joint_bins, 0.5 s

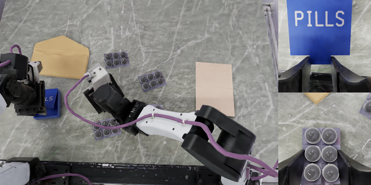R joints 62 115 64 17 17 11, 278 121 54, 63 55 -54, 66 -75 1, 50. L joints 1 73 48 -55 -2 -6, 198 310 89, 17 3 -98, 13 -99 0, 30. Camera 15 -10 833, 33 0 -94, 3 -100 1

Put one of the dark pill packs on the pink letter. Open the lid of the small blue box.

131 140 128 137 139 135 133 131 159 161 103 131 131 72
